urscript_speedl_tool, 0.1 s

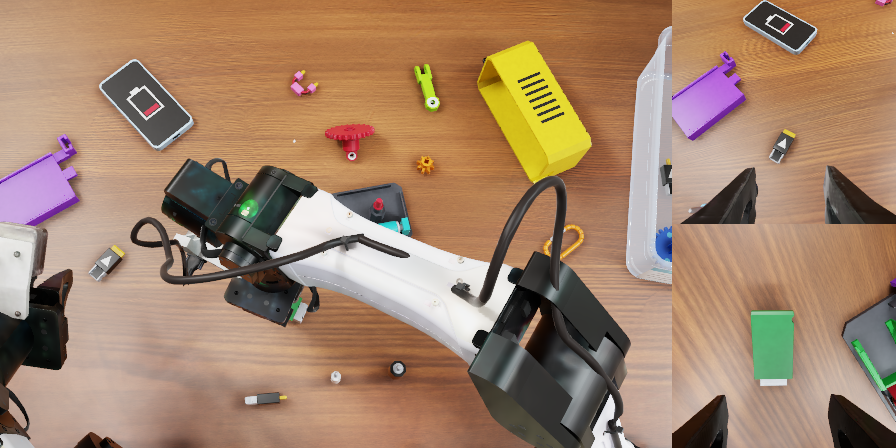R -55 818 198, -4 100 3, 40 -1 92, 48. L -272 718 179, 10 68 73, 99 1 -14, 31. Camera 906, 1 95 31, 100 -1 0

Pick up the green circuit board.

speedl(in_tool([0.002, -0.003, -0.009, 0.00, 0.00, 0.00]), a=5) # right
rq_move(127) # right
speedl(in_tool([0.004, 0.002, 0.001, 0.00, 0.03, -0.01]), a=5) # left
rq_move(172) # left
